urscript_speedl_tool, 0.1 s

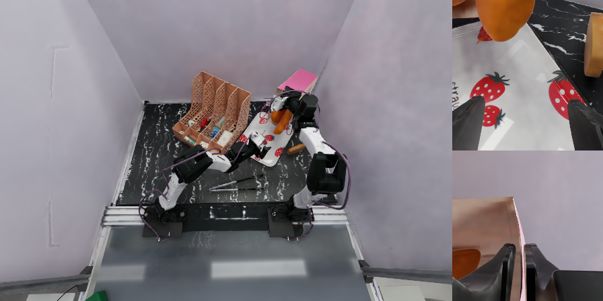R 279 619 704, -45 -1 89, 18 -98 8, 5. L 200 821 532, 82 -3 57, 57 5 -82, 61. Camera 951, 0 86 51, 100 1 0

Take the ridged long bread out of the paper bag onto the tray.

speedl(in_tool([0.000, 0.000, 0.000, 0.00, 0.00, 0.00]), a=5) # right
rq_move(255) # right
speedl(in_tool([0.041, -0.011, 0.064, -0.11, 0.15, 0.03]), a=5) # left
rq_move(80) # left
